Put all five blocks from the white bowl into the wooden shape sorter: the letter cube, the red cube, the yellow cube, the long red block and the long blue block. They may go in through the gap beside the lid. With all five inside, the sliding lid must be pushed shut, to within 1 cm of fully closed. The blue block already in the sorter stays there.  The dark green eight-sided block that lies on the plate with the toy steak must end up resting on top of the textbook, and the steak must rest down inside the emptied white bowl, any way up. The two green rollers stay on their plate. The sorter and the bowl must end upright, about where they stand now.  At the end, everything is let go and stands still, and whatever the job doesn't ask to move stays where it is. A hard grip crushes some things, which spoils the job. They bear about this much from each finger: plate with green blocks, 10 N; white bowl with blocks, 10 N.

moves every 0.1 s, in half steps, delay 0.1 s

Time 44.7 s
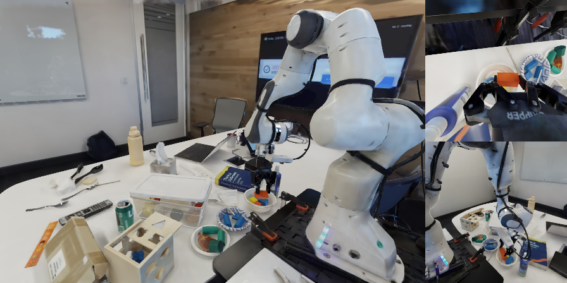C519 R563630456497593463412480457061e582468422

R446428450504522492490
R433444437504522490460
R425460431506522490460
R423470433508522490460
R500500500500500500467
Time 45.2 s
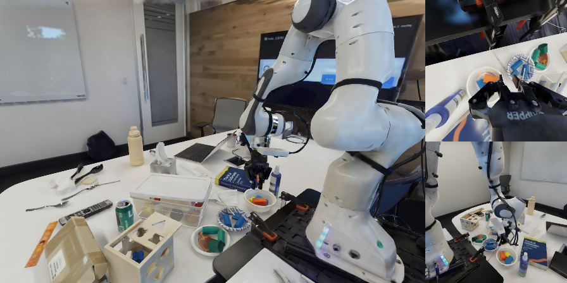C519 R550621447496594466407484467026e580460413

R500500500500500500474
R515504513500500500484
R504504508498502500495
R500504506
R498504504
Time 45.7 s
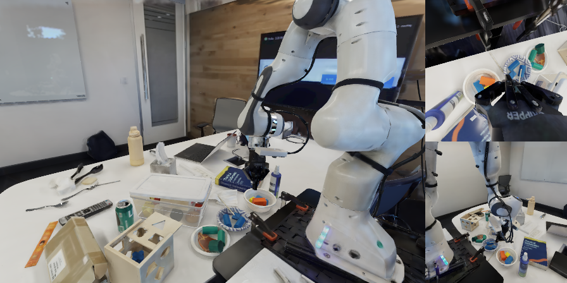C519 R550620446495594467407483467000e579459411

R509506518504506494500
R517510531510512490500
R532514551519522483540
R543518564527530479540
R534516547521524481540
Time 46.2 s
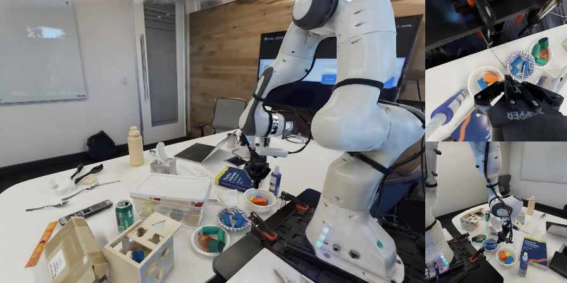C519 R553621451496596472405488472009e579459411

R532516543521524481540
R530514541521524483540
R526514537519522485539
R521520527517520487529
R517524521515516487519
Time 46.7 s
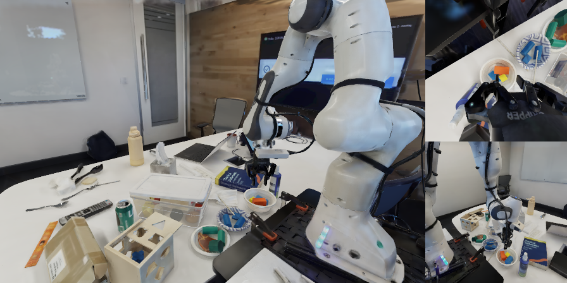C519 R559623460501599486401499486063e576460412

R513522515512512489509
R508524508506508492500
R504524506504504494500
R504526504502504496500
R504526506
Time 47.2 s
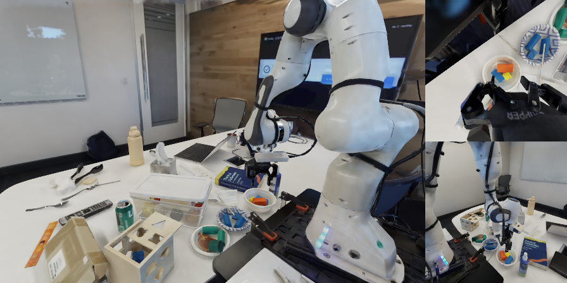C519 R561626461503599490400502491072e574462414

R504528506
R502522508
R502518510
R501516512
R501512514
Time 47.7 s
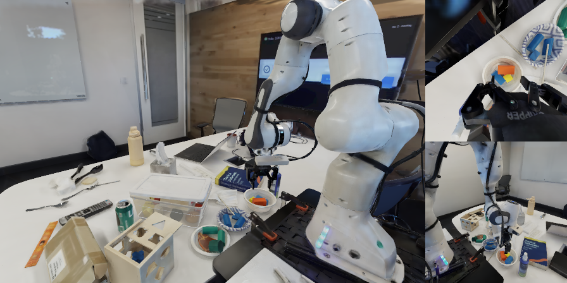C519 R561629460503599490400502491072e573464416

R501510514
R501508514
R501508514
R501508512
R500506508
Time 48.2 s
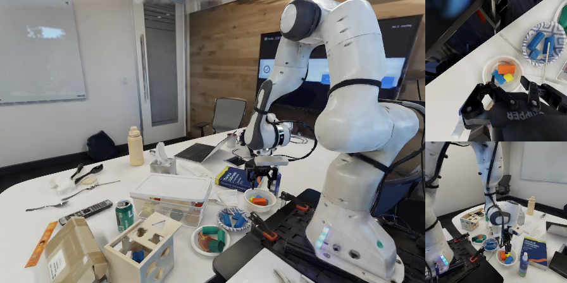C519 R562630461504599490400503492072e573464417

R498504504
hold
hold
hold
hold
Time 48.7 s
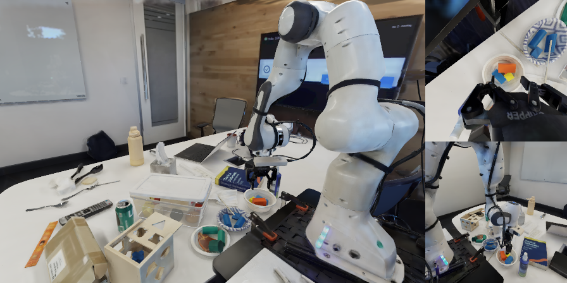C519 R561630462504599490400504492072e572465418

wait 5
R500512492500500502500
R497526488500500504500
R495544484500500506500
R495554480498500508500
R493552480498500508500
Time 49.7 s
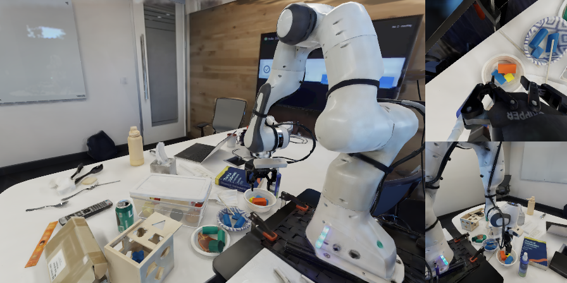C519 R561634461504600491400503492072e572467420

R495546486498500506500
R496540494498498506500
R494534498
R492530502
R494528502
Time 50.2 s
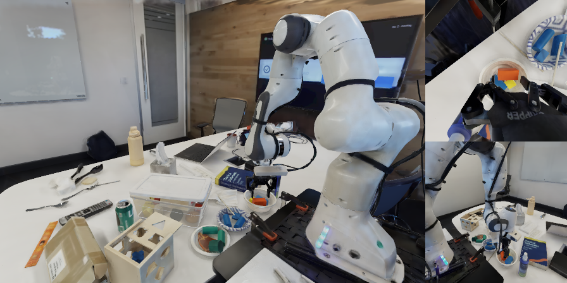C519 R561640458503600491400502493072e571472425

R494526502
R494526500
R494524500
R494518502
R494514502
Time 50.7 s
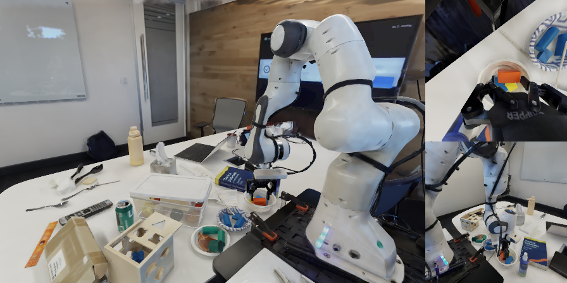C519 R561643458503600491400502493072e571475427

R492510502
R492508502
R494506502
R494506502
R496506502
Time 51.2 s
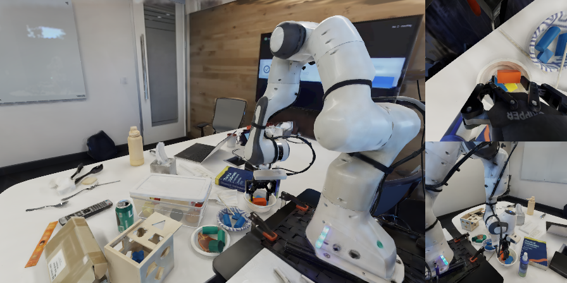C519 R561644458502600491400501492072e571476428

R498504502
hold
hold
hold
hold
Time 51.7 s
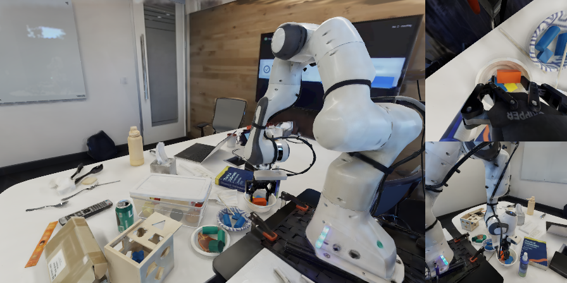C519 R561645459501600490400500492072e572477429

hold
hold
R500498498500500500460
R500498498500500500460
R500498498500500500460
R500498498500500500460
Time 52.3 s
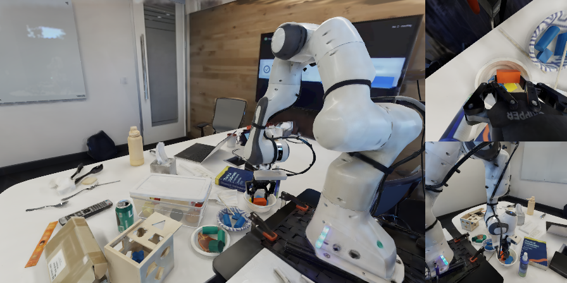C519 R561645459501600490400500492059e572477429

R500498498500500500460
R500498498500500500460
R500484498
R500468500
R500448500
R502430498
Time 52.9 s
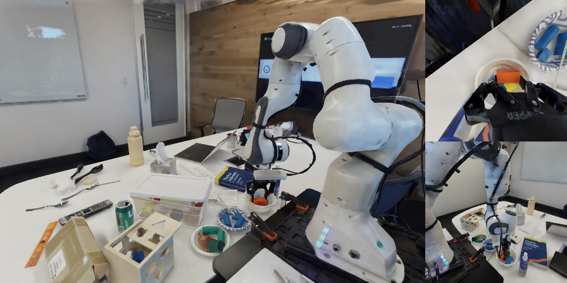C519 R560644460500600491400500492059e573475427

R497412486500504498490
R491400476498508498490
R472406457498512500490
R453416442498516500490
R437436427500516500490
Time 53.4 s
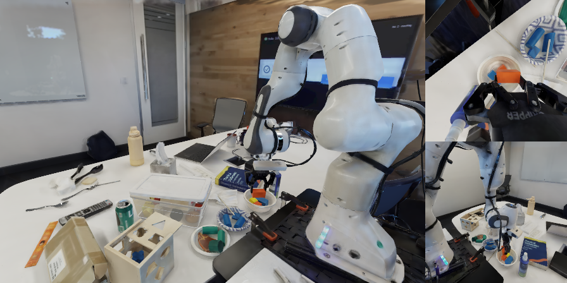C519 R557631460499600493400498495059e573466419

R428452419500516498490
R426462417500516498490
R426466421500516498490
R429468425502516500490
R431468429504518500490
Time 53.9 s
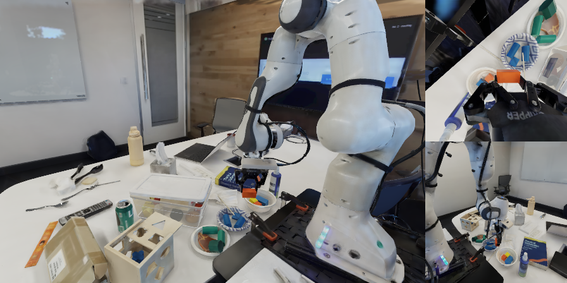C519 R543626448498600493400498501059e568461410

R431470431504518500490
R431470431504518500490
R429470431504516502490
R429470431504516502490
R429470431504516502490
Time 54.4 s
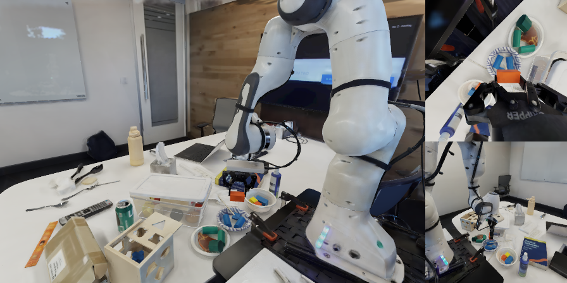C519 R528623435497600495400497509059e562458401

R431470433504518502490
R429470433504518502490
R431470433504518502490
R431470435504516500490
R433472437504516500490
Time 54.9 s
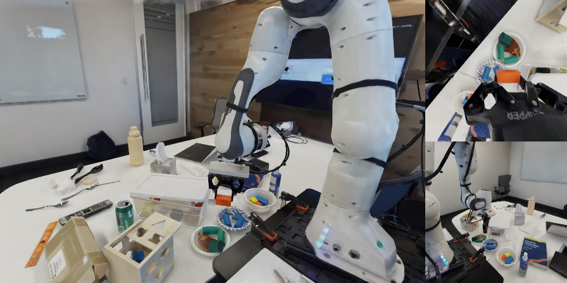C519 R514620424495600496401496515059e558457394

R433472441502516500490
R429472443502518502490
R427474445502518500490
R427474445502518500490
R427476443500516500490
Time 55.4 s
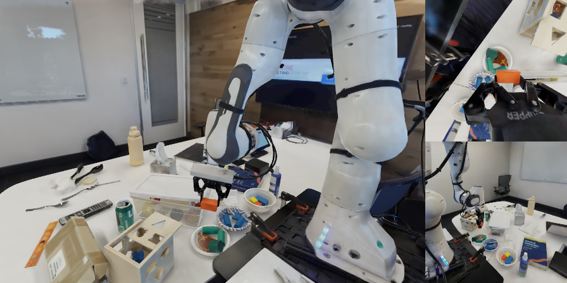C519 R499616412492600500403493524059e554456384

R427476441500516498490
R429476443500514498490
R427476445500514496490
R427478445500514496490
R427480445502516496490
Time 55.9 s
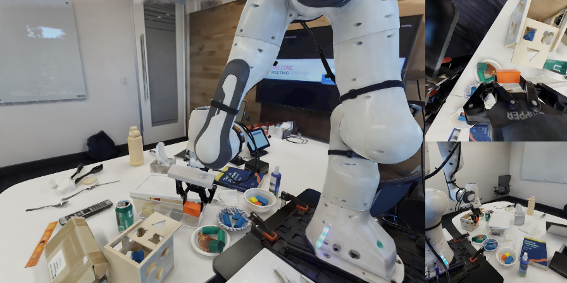C519 R484612400490600500405490530059e551456377

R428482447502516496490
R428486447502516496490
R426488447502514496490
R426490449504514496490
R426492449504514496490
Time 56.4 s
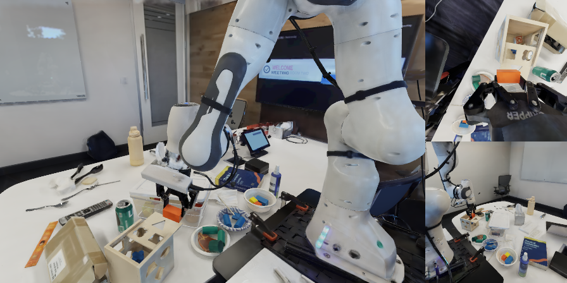C519 R470608388488599501408489537059e548457371

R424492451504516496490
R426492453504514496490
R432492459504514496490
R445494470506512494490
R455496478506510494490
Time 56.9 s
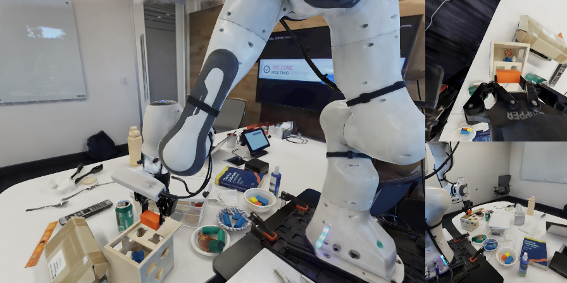C519 R458606378487599502410487542059e545459366

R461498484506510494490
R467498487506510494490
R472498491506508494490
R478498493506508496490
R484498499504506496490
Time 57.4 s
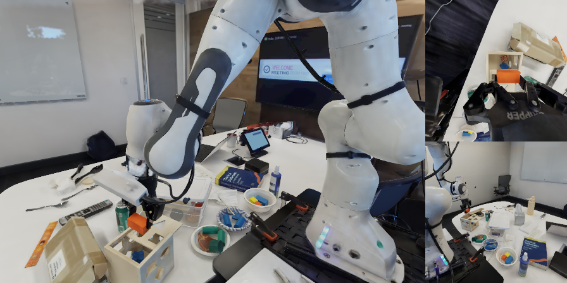C519 R451605373487599503412487545059e542461363

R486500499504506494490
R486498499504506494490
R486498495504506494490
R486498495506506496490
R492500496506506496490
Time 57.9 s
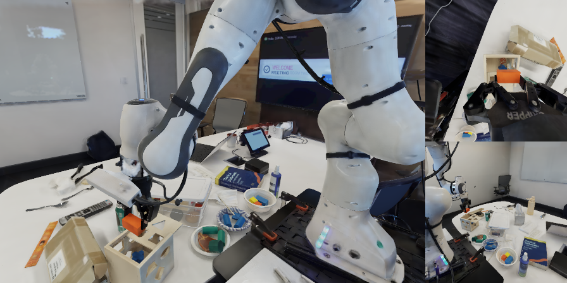C519 R449604372487599503412487546059e541461362

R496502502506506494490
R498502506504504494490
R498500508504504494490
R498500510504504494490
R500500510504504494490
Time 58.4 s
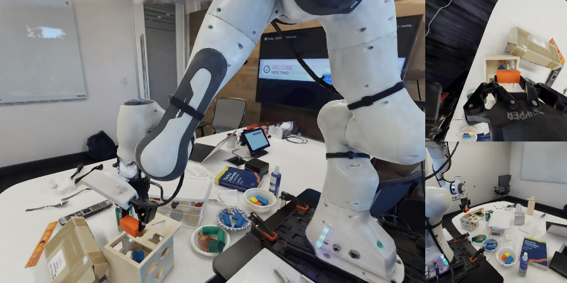C519 R448605371487599503412487546059e540462362

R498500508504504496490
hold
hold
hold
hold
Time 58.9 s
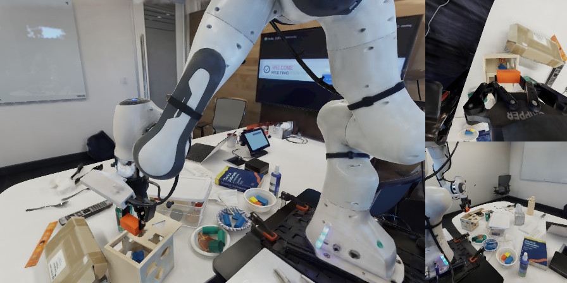C519 R448605372489599505413488548059e540463361

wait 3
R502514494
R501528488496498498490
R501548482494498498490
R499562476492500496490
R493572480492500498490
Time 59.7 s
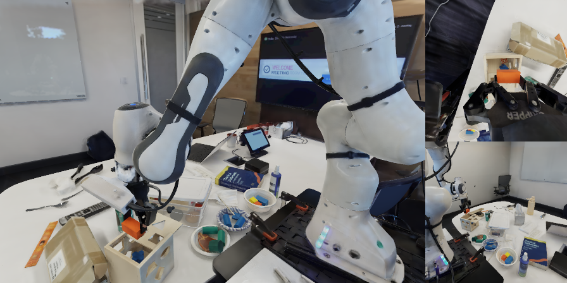C519 R449609371492600505413491548059e537465361

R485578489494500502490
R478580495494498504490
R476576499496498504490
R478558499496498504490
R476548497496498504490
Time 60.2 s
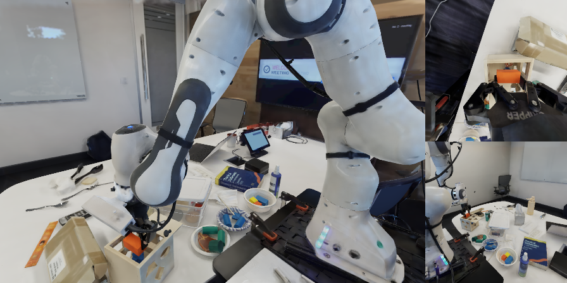C519 R449622370494600505413493548059e530472360

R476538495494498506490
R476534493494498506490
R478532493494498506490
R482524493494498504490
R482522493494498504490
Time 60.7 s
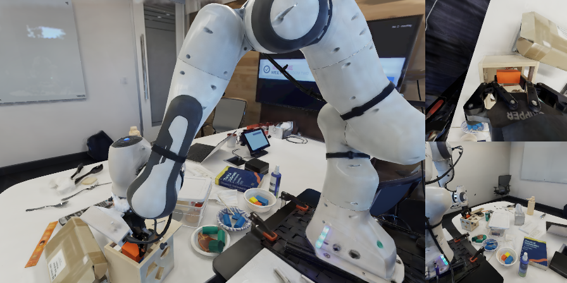C519 R447628370495600506413492548059e526477359

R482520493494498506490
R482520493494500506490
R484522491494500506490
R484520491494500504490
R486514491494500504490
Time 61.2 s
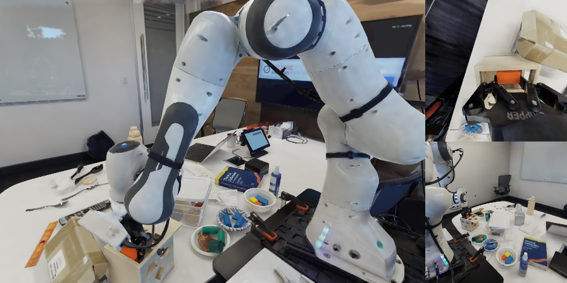C519 R445631370495600506413492548059e524479359

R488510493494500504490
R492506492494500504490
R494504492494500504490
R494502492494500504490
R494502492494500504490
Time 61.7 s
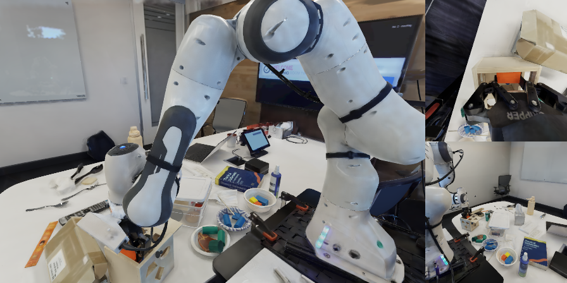C519 R445632370494600506413492548059e523481359

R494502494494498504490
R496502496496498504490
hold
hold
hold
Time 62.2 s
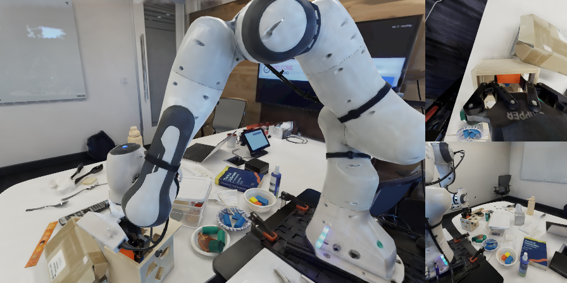C519 R443632369492600504413491548059e523481360

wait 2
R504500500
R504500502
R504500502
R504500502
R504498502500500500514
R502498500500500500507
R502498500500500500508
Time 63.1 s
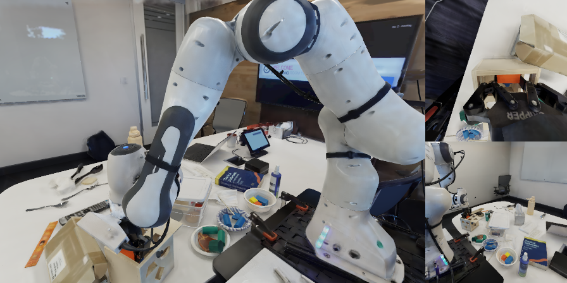C519 R444632369492600504413491548066e523481360

hold
R508484498
R512470495
R522444493
R528420491
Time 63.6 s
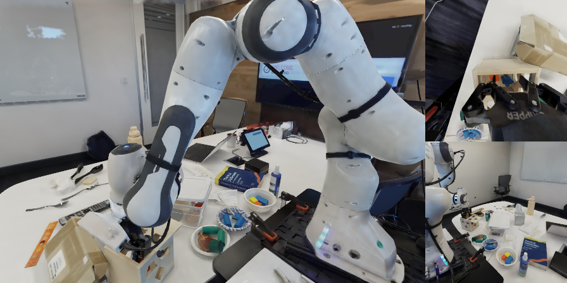C519 R444631369492600504413491548067e524479360

R532402493500494498500
R534392498502488496500
R553406520504478494500
R568424539504472492500
R586456554504472490500
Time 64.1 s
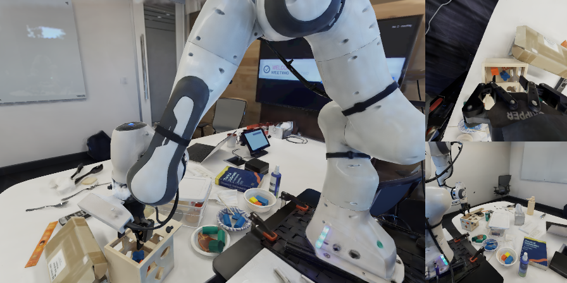C519 R446617368490599502410490542067e532470361

R595480564504472490500
R597494568504474492500
R593500566504474494500
R587500562502474496500
R585500558502474498500
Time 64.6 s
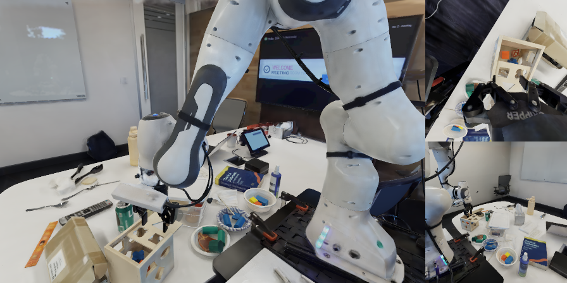C519 R462615380494600502404493527067e539463367

R581498556502474498500
R581498556502474498500
R581498556502472498500
R579498557500472498500
R579498557500474500500
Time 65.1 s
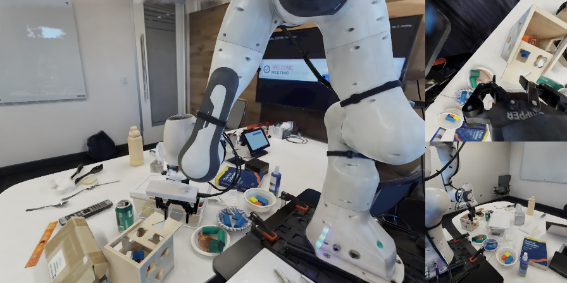C519 R478618393496600502401495510067e543460374

R579498557500474500500
R579498557502474500500
R577498557502472498500
R577498557502472498500
R575498557500472498500
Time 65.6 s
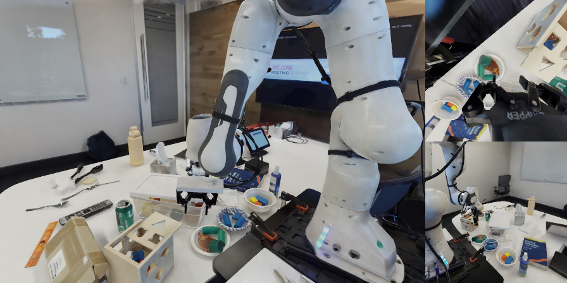C519 R493620405496600502400496495067e547459382

R575500557500474500471
R575500557500474500471
R575500557500474500475
R575502557500474498485
R573500557500472498500
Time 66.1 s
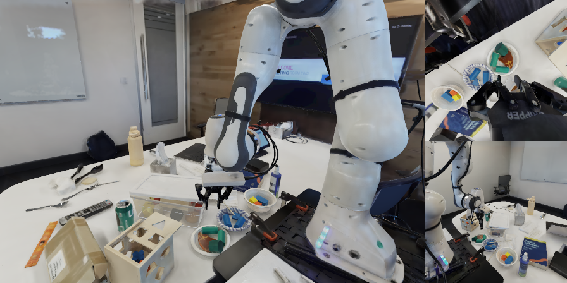C519 R506622415497600501402497481040e551458389

R571502557500472500500
R571502557500472500500
R571502559500474500500
R573504559500474498500
R571506559500474498500
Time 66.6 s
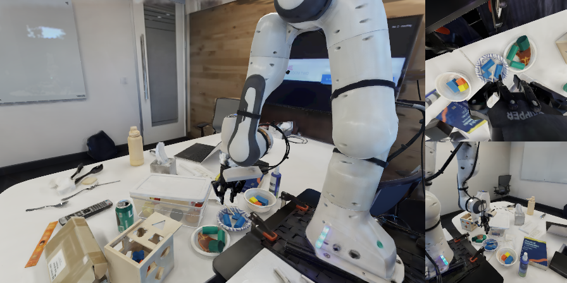C519 R520623427498600500406498466037e557459398

R571508559500472500500
R571510561500472500500
R573514561500474500500
R571516561500474498500
R569518561500474498500
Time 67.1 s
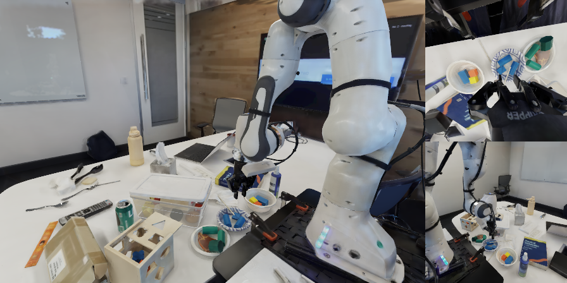C519 R536624439499600500413499450037e566459406

R567518565500472498500
R569518573500472498500
R571520577500472498500
R567522573500474498500
R559524563500478498500
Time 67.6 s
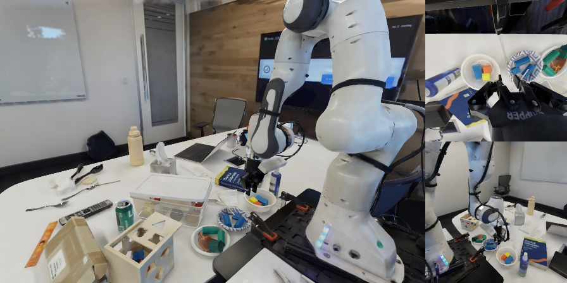C519 R550626450499600500422499437037e573461412

R546524554498480496500
R526520537498486496500
R517524531498488496500
R513528525498490496500
R515530525498492496500
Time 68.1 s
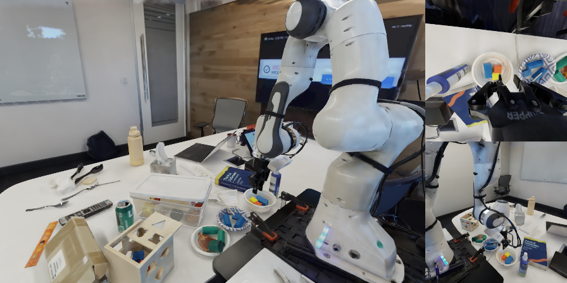C519 R556629455499600500428500431037e577464417

R517528525498492496500
R519528527500492498500
R519524525500494498500
R517524523
R513526521
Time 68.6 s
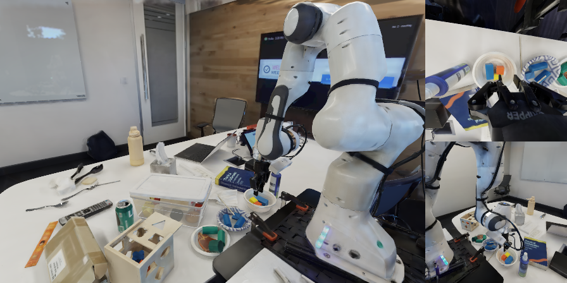C519 R558632456500600499430499429037e578466420

R509524520
R507520518
R505516518
R505512518
R505510518
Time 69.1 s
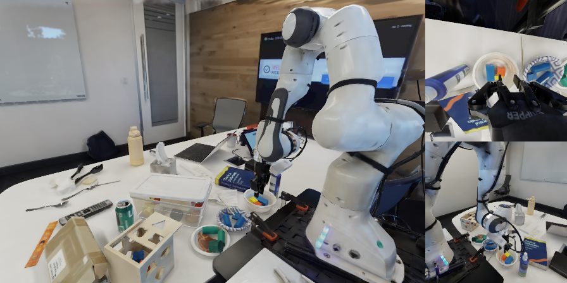C519 R559634457499600499430499429037e578468422

R505508516
R500506510
R498504504
hold
R496498498
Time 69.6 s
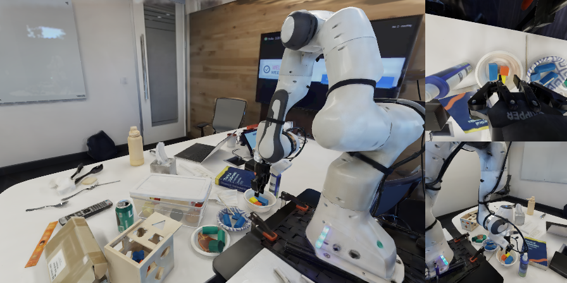C519 R560636459500600499431500427037e577469423

R498498498
R498496498
hold
hold
hold
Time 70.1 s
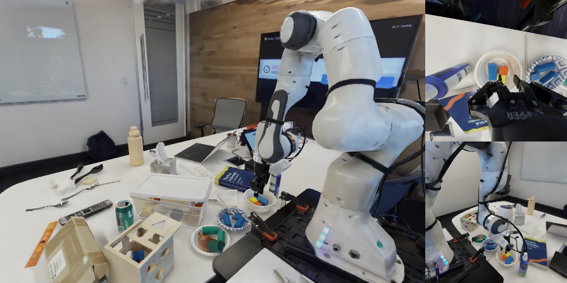C519 R559636459500600499431500428037e577469424

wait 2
R504498502500516500500
R506498506498532500500
R510498510498546500500
R511498512496554502500
R511498512496556502500
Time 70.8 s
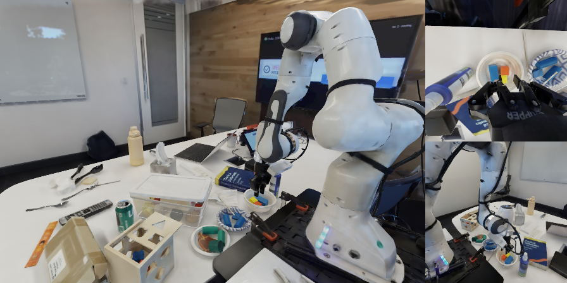C519 R561636460500600500419500442037e577469424

R508498510494558502500
R508500510494558502500
R506500508492558502500
R506502506492558502500
R506502506490558502500
